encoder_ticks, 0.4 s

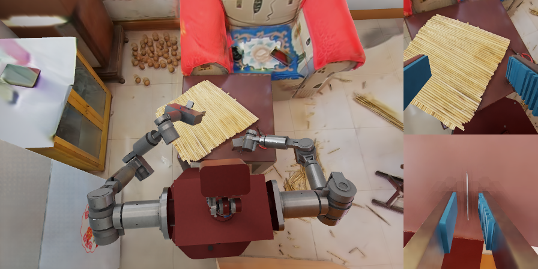R joints 148 -82 -19 64 67 -56 -115, 349 -194 27, 1 3 -100, 7 -100 -3, 21. L joints -121 -97 146 -111 -11 96 -39, 459 59 376, 46 -42 -78, -49 -85 17, 73. Camera -20 50 1416, 33 -1 -95, -6 -100 -1
3732,1113,1832,2781,2813,1410,738,21,667,945,3705,786,1922,3143,1607,73

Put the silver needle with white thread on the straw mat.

3728,1093,1840,2746,2829,1392,704,21,666,944,3707,786,1924,3142,1609,74
